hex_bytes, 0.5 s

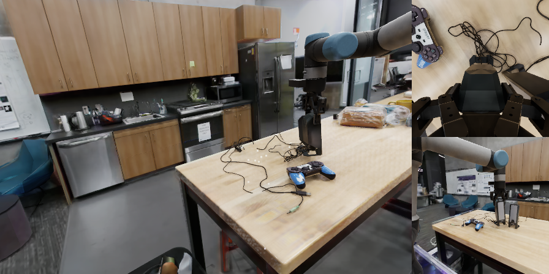R 401 207 772, 0 100 0, 1 0 100, 57. Camera 383, -3 30 95, 99 10 0

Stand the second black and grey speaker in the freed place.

8047FE8FB800800800CBE
